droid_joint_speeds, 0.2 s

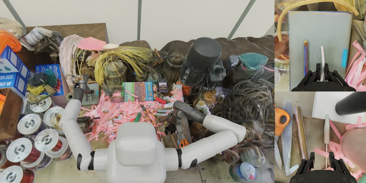R joints 102 68 -123 -119 -13 -54 63, 222 -250 122, -29 11 -95, -18 97 17, 32. L joints -68 35 79 -38 -95 53 14, 616 382 44, 33 3 -94, 10 -99 0, 8. Camera -123 18 1292, 52 -3 -86, -3 -100 2

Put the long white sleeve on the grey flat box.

[0.00, 0.00, 0.00, 0.00, 0.00, 0.00, 0.00, 0.55, 0.02, -0.11, 0.08, 0.21, 0.09, -0.07, -0.18, 1.00]
